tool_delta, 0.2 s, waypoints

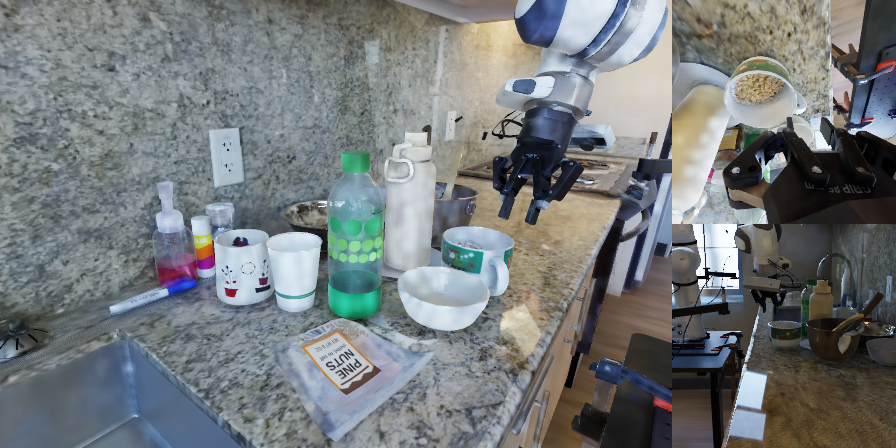R 292 183 585, -30 91 -28, 53 -8 -84, 42. Camera 330, 0 32 95, 100 0 0

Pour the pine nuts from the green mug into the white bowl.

R519491499499494485499
